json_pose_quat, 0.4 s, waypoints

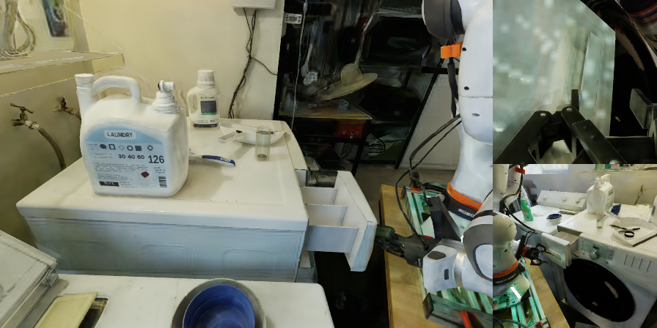R 212 105 8, 77 -51 -39, -61 -38 -70, 55. Camera 323 689 479, 36 -80 -48, -90 -42 3
{"arm": {"position": [0.212, 0.105, 0.008], "rotation": [0.076, -0.624, 0.552, -0.548], "gripper": 0.055}}

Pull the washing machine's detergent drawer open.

{"arm": {"position": [0.205, 0.103, 0.019], "rotation": [0.061, -0.624, 0.559, -0.542], "gripper": 0.056}}
